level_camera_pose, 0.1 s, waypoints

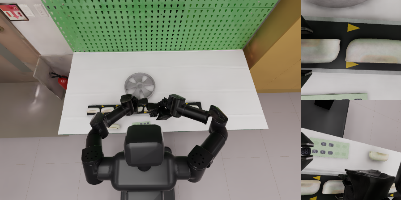R 21 1220 412, -48 87 -10, -19 0 98, 12. L -117 1372 511, 14 99 1, 7 0 -100, 63. Camera 1427, 1 92 40, 100 -1 0
R505805353452587490481500598012 L471843378514599501507500400063

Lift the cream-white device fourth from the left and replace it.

R505805353452588491481500598000 L471843378514599501507500400022
